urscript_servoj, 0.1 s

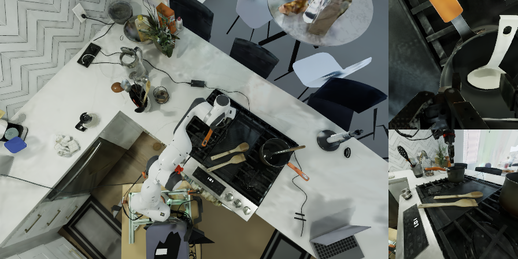R joints -26 31 -24 -65 10 96 19, 532 -478 197, -2 -5 -100, 92 40 -4, 43. Camera 155 -284 1491, 24 -2 -97, -7 -100 0
servoj([-0.4492, 0.5407, -0.4103, -1.1324, 0.1810, 1.6837, 0.3340])
rq_move(126)

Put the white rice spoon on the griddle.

servoj([-0.4561, 0.5654, -0.3817, -1.1011, 0.2235, 1.6468, 0.3347])
rq_move(129)
